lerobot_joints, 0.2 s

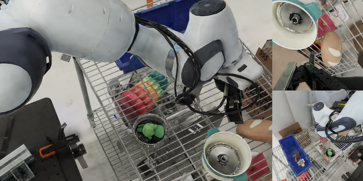R joints 22 53 -20 -84 -10 148 53, 783 32 117, 29 -31 -91, 56 82 -10, 79. Camera 365 -259 904, 20 49 -85, 92 -39 0
{"j1.pos": 22.3, "j2.pos": 52.5, "j3.pos": -20.4, "j4.pos": -84.1, "j5.pos": -10.4, "j6.pos": 147.7, "j7.pos": 52.7, "grip.pos": 89}

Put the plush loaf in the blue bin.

{"j1.pos": 22.2, "j2.pos": 55.4, "j3.pos": -21.1, "j4.pos": -80.2, "j5.pos": -11.8, "j6.pos": 147.3, "j7.pos": 53.2, "grip.pos": 89}
